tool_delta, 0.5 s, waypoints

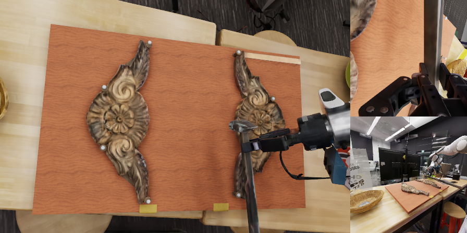R 315 563 14, -75 62 -20, -58 -78 -23, 22. Camera 732, 24 96 13, 97 -24 0

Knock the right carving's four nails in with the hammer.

R421494516503494509478
